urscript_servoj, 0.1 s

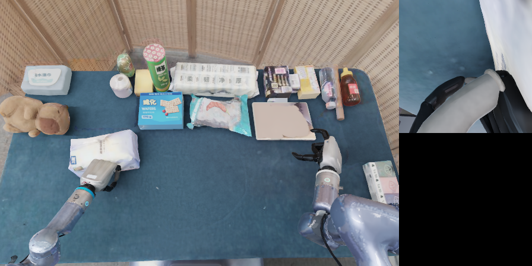R joints 75 -84 -28 -91 9 69 52, 500 -336 118, 59 66 -46, 77 -63 9, 93, tips -34 79 130, -50 158 131, -43 84 83, -61 79 76, -72 80 61. L joints -10 -92 -46 -87 31 17 84, 378 281 10, -15 -42 -90, 98 -15 -9, 0, tips 10 101 104, 33 111 136, 29 76 82, 46 82 73, 59 83 56. Camera 236 -5 874, 36 0 -93, 2 -100 1
servoj([1.3037, -1.4589, -0.4961, -1.5897, 0.1638, 1.1980, 0.9082]) # right
rq_move(11) # right
set_thumb([-0.034, 0.079, 0.130]) # right
set_index([-0.050, 0.158, 0.131]) # right
set_middle([-0.043, 0.084, 0.083]) # right
set_ring([-0.061, 0.079, 0.076]) # right
set_little([-0.072, 0.080, 0.061]) # right
servoj([-0.1786, -1.6100, -0.8096, -1.5123, 0.5335, 0.2886, 1.4734]) # left
rq_move(255) # left
set_thumb([0.010, 0.101, 0.104]) # left
set_index([0.033, 0.111, 0.136]) # left
set_middle([0.029, 0.076, 0.082]) # left
set_ring([0.046, 0.082, 0.073]) # left
set_little([0.059, 0.083, 0.056]) # left

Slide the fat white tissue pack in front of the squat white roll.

servoj([1.3058, -1.4512, -0.4985, -1.6016, 0.1588, 1.2026, 0.9098]) # right
rq_move(1) # right
set_thumb([-0.034, 0.079, 0.129]) # right
set_index([-0.050, 0.157, 0.131]) # right
servoj([-0.1856, -1.6067, -0.8109, -1.5074, 0.5283, 0.2845, 1.4714]) # left
set_thumb([0.010, 0.101, 0.105]) # left
set_index([0.033, 0.111, 0.135]) # left
